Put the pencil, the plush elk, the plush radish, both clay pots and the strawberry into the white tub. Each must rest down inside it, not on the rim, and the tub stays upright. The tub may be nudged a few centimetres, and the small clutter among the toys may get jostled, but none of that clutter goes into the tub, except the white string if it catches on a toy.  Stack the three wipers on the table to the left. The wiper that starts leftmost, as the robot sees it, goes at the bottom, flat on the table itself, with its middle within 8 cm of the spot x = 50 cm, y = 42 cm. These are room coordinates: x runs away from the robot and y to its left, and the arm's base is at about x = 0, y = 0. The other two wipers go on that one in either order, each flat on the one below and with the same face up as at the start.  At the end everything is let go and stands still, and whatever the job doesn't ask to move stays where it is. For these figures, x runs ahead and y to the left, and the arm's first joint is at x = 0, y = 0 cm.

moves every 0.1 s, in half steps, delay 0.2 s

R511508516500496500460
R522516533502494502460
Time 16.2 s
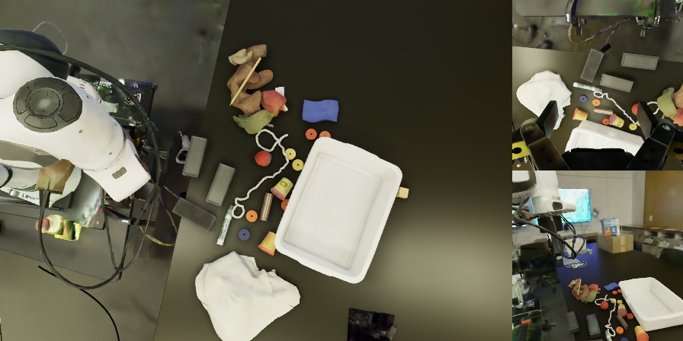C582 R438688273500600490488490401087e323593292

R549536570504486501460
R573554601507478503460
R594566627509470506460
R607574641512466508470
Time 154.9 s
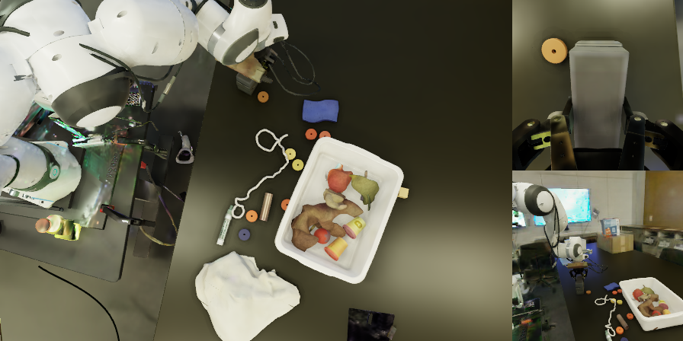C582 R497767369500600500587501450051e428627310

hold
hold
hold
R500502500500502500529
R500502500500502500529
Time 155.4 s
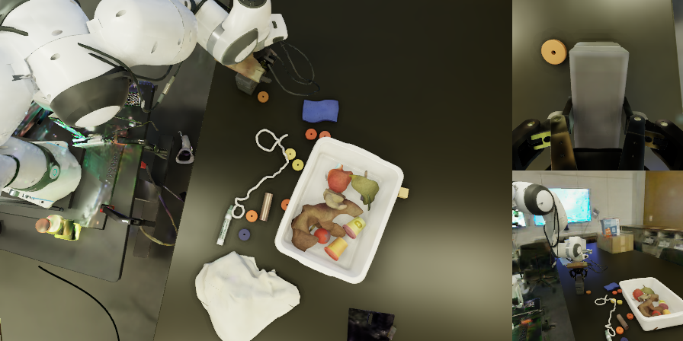C582 R496767369500600500587501450051e428627310

R500482500500502500529
R500464500500502500520
R498420498500502500511
R493382495
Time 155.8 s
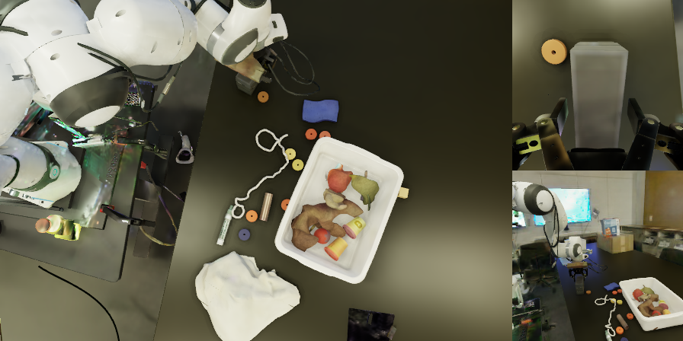C582 R497766369500600501587500450079e427625309

R467356477
R444346459
R423370445
R411396435
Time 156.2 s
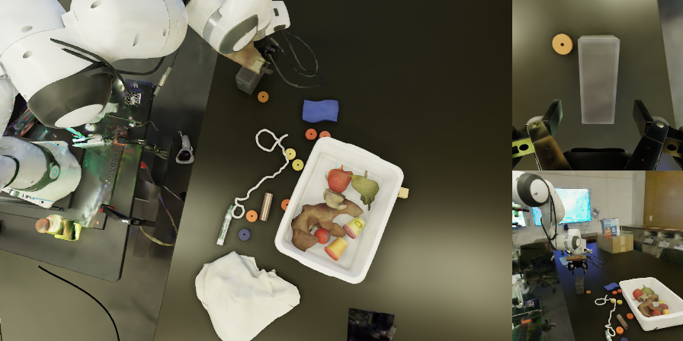C582 R496751370501600501586500449080e423618307

R420430441
R434452451
R460472469
R479484486
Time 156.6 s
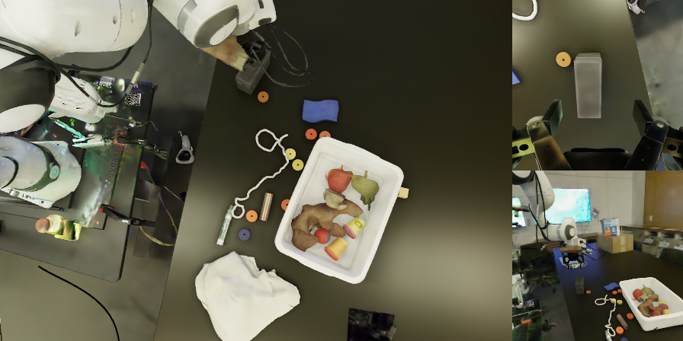C582 R486736363500600500586500448080e412604301

R493492495
hold
R503498506
R505498507
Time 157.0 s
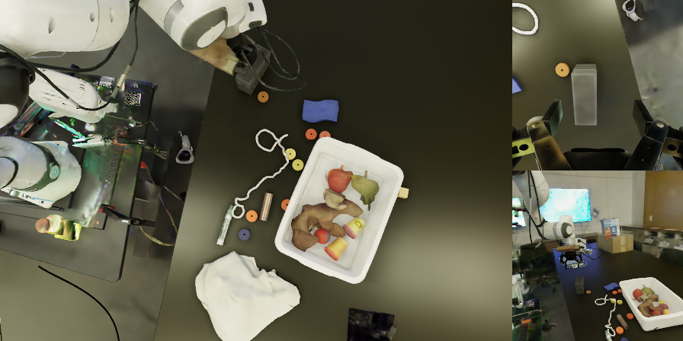C582 R482733359500600499586500448080e407600299

R507498507
R507498505
R505498503
R503500504
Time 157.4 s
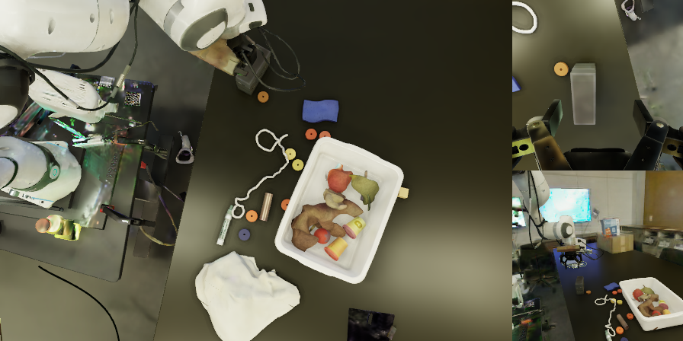C582 R482733359499600500586500449080e407599299

hold
hold
hold
hold
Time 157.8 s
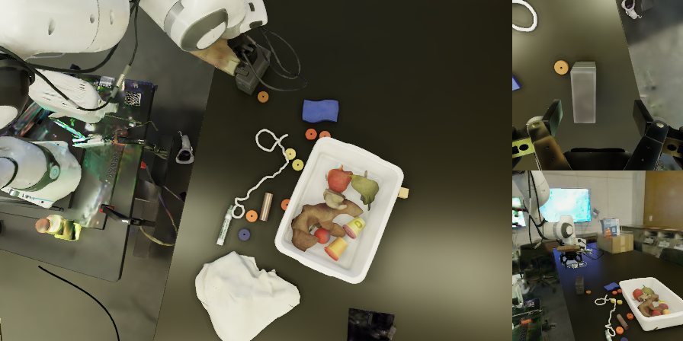C582 R482733360500600500586501449080e407599299

hold
hold
hold
hold
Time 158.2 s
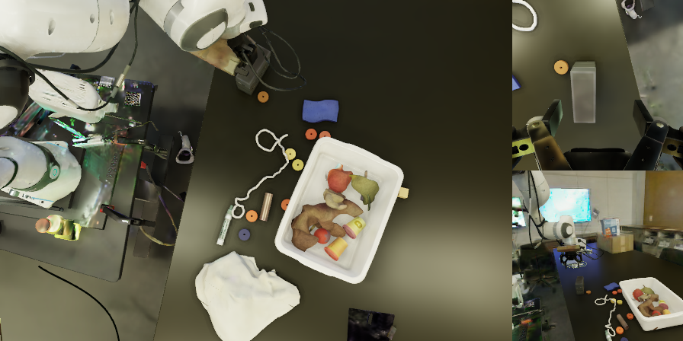C582 R482733360500600500586501449080e407599299

hold
hold
hold
hold
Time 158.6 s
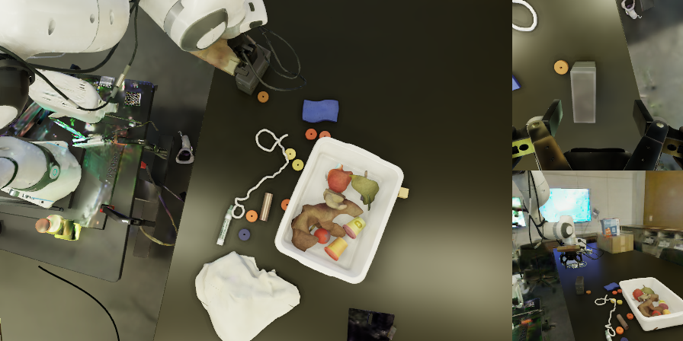C582 R482733360500600500586501449080e407599299

hold
hold
hold
hold
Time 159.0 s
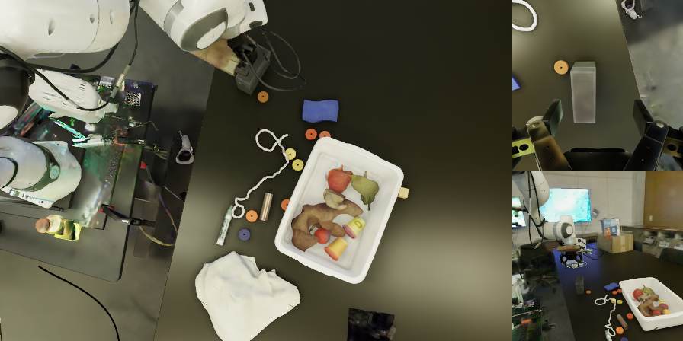C582 R482733360500600500586501449080e407599299

done
